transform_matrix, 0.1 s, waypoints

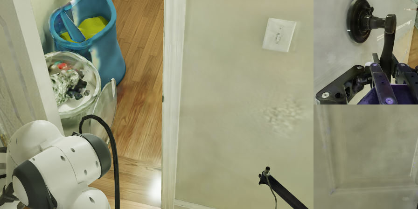R 378 323 93, 37 -33 -87, -64 58 -50, 20. Camera -355 -215 1538, 62 12 -77, 19 -98 0
matrix: -0.673 -0.638 0.373 0.378 -0.739 0.585 -0.334 0.323 -0.005 -0.501 -0.866 0.093; gripper: 0.020

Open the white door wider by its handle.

matrix: -0.658 -0.653 0.375 0.406 -0.753 0.570 -0.328 0.288 0.000 -0.499 -0.867 0.093; gripper: 0.000
